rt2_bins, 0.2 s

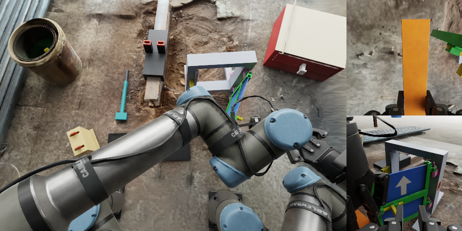R 295 -368 272, 70 62 -35, 67 -74 2, 22. L 269 -295 198, 10 -13 -99, 99 9 9, 27. Camera 159 -57 831, 27 6 -96, 8 -100 -4

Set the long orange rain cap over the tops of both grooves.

0 128 128 128 128 128 128 190 141 129 150 129 144 188 255
